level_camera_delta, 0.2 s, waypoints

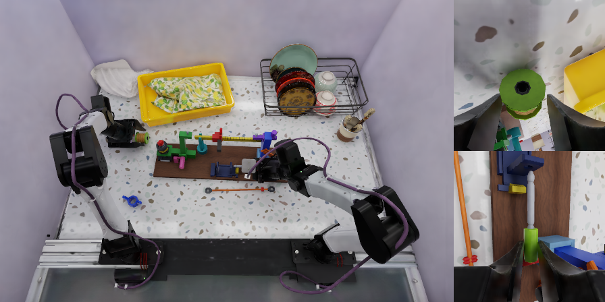R 111 902 437, -66 64 39, 4 -49 87, 16. L -327 934 579, 21 92 32, 4 -33 94, 54. Camera 966, 0 87 49, 100 -1 0

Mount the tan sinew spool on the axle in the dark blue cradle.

R500500500500500500485 L499502499499499501499
